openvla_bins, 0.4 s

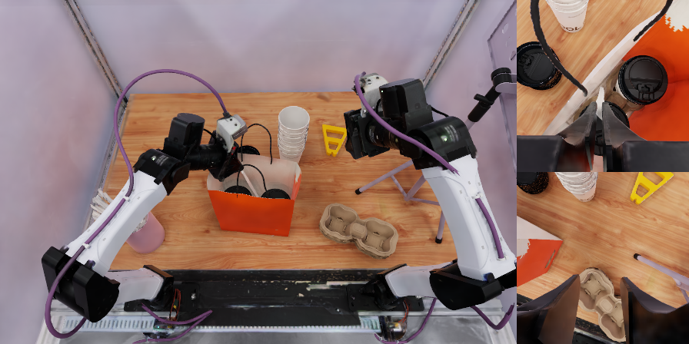R 227 -69 744, -25 -21 95, 93 -33 17, 37. L -49 -18 826, 73 -9 67, 56 64 -53, 4. Camera 945, -2 -52 -85

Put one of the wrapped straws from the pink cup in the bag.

128 128 128 128 128 128 108 128 128 127 128 129 129 54
